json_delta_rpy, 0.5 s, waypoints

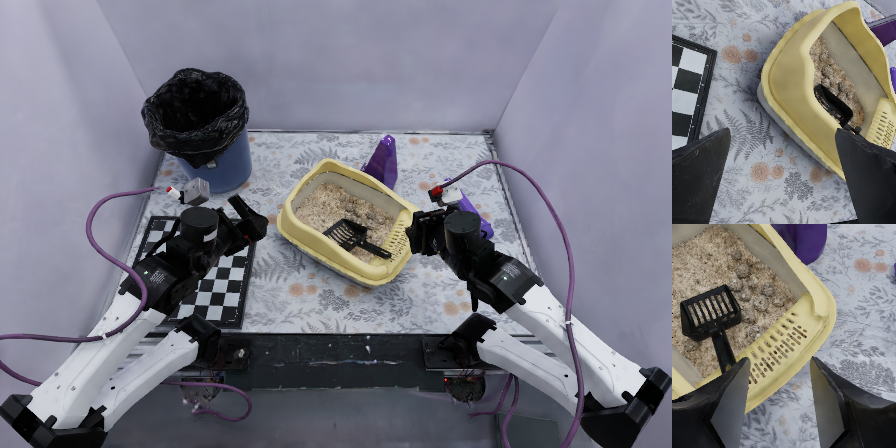R 231 -186 216, 88 26 -40, 28 -96 -2, 47. L 222 199 231, 88 -18 -44, 9 -84 53, 85. Camera -193 19 887, 54 -2 -84, -1 -100 2

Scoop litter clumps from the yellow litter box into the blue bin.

{"right": {"position": {"x": -10.2, "y": 67.8, "z": -56.4}, "rotation": {"roll": -3.5, "pitch": 6.3, "yaw": 26.9}, "grip": 0.55}, "left": {"position": {"x": 0.0, "y": 0.0, "z": 0.1}}}
